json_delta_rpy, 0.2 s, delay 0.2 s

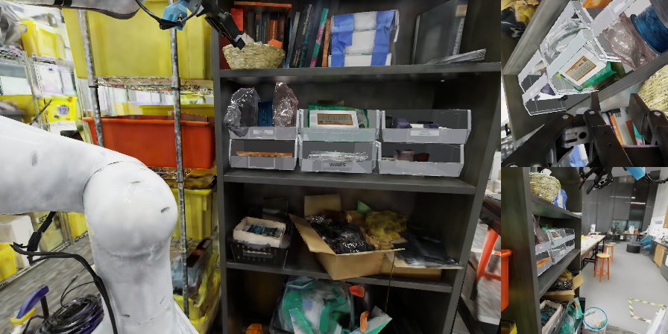R 373 166 429, 79 -2 -61, 25 92 30, 34. Camera -98 -392 277, 66 71 -26, 73 -68 0

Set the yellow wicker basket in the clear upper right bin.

{"arm": {"position": {"x": -0.3, "y": -1.1, "z": -0.8}, "rotation": {"roll": -0.1, "pitch": 0.3, "yaw": -0.2}}}
